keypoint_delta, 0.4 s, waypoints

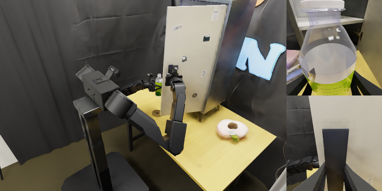R 170 529 1018, -17 0 99, 99 1 17, 29. L 132 747 1235, 97 15 17, 18 0 -98, 58. Base. Camera 1035, 0 56 83, 100 0 0

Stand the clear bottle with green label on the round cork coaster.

R440502636633497508575496480 L435609473499500502502502493 B500500501
